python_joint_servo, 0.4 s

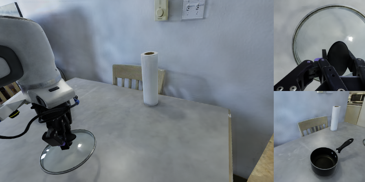R joints 4 5 -18 -151 6 154 32, 414 -104 104, -1 2 -100, 80 61 0, 36. Camera 271 -469 428, 75 46 -47, 49 -87 -7
arm.servo_j([0.078, 0.082, -0.316, -2.628, 0.102, 2.696, 0.566])
arm.gripper.move(0.036)

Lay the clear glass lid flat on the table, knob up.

arm.servo_j([0.047, 0.257, -0.276, -2.579, 0.238, 2.825, 0.444])
arm.gripper.move(0.000)
